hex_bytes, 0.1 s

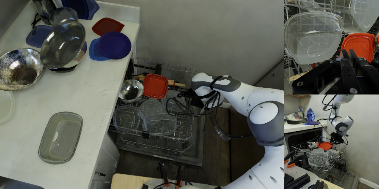R 239 1009 503, -53 82 20, -84 -55 3, 8. Camera 825, 0 89 45, 100 0 0

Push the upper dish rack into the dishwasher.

80F7B27BF7F3809819E79
